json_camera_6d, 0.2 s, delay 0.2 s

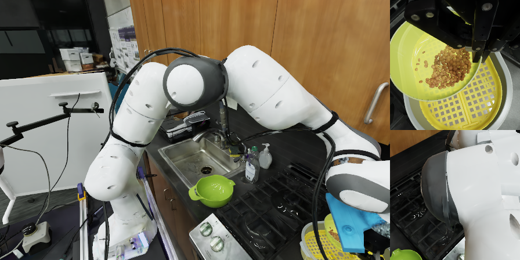R 446 335 522, 12 79 61, -24 62 -75, 3. Camera 912, -4 -89 -46
{"arm": {"position": [0.446, 0.335, 0.522], "rotation": [0.964, 0.052, -0.261, -0.237, 0.617, -0.751], "gripper": 0.003}}

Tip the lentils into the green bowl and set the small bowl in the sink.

{"arm": {"position": [0.434, 0.318, 0.518], "rotation": [0.961, 0.093, -0.262, -0.262, 0.616, -0.743], "gripper": 0.000}}
